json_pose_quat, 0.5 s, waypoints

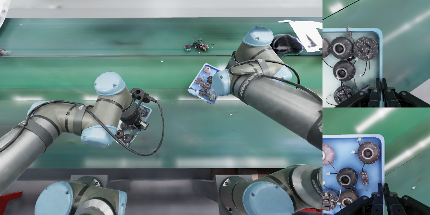R 471 -301 99, 0 0 -100, -55 -84 0, 6. L 271 96 100, -10 -17 -98, -49 -85 19, 6. Camera 76 1 759, 40 0 -91, 0 -100 0
{"right": {"position": [0.471, -0.301, 0.099], "rotation": [0.001, 0.958, -0.285, -0.001], "gripper": 0.006}, "left": {"position": [0.271, 0.096, 0.100], "rotation": [0.094, 0.961, -0.260, -0.025], "gripper": 0.006}}

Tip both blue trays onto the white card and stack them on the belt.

{"right": {"position": [0.458, -0.292, 0.100], "rotation": [0.001, 0.970, -0.243, -0.001], "gripper": 0.000}, "left": {"position": [0.266, -0.029, 0.086], "rotation": [0.190, 0.952, -0.236, -0.049], "gripper": 0.000}}
